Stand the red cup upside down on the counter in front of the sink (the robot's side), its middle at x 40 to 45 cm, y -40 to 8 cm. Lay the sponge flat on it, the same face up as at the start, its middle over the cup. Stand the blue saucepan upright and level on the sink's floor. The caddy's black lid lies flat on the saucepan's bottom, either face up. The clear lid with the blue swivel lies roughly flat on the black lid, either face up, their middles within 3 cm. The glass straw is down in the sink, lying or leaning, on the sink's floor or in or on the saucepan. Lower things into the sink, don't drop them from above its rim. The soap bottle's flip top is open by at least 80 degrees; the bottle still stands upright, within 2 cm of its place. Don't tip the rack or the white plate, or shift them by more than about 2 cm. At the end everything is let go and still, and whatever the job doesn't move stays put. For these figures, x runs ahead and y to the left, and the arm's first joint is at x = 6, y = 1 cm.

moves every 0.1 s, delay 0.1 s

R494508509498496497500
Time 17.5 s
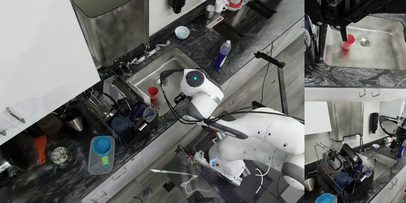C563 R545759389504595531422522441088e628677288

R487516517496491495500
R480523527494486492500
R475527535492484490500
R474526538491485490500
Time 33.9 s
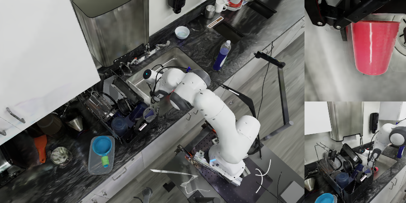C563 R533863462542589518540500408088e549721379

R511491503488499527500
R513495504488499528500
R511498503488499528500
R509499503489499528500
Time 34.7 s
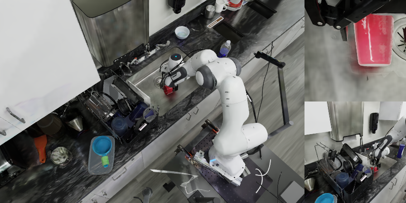C563 R538859463492600494540498408088e583711395

R508504508491499527500
R505508506493499520500
R503510506493499520500
R500511507492500521500
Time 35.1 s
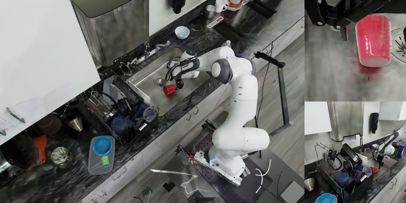C563 R542857463472595486540499409088e601713399

R498510509493500519500
R501510512494500519500
R503511513494500518500
R500511511496500515500
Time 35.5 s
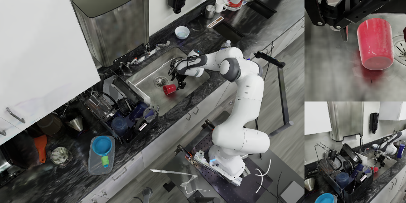C563 R542857463460589480541498409088e609717401

R499511511498501511500
R497511510499501507500
R496509508499500505500
R497508508499500505500
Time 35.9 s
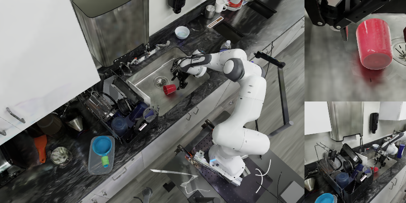C563 R543857464454586478541499409088e614721401

R499508508500500504500
R500509507500500503500
R501509505
R502506503
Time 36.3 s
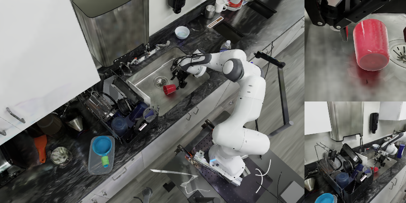C563 R542858465450584477541500409088e614723402

R503503502
R502500500
R501498499
R501498498
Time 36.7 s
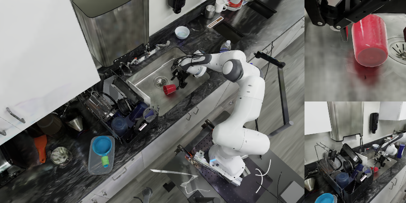C563 R542860466450583477541500409088e614725403

R501498498
R501498498
R501498498
R501498498
R502498499
R502498499
R502498499
R501498498
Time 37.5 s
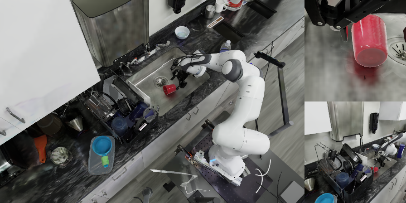C563 R542860466450584477541500409088e614725403

R501499497
R500500497
hold
hold
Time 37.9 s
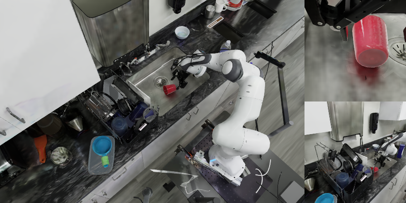C563 R542859466451584477542500409088e614724402

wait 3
R494507498500502500500
R488513495
R485518494
R484519496
